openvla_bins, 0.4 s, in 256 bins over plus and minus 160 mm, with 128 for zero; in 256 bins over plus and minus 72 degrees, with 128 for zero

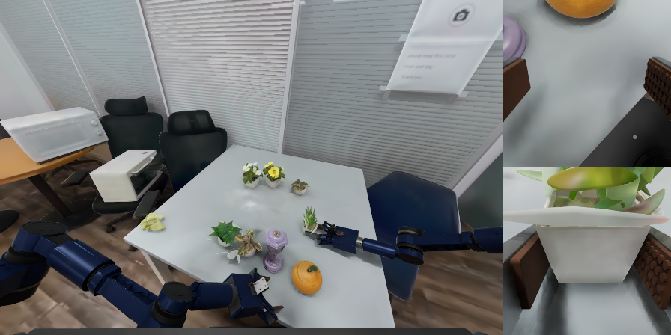R 260 275 756, -78 -4 63, 58 -45 68, 45. L 68 390 526, 65 45 62, 39 51 -77, 74. Base. Camera 668, 0 -83 -55

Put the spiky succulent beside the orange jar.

126 128 124 127 128 128 129 128 128 128 128 128 128 254 128 128 128
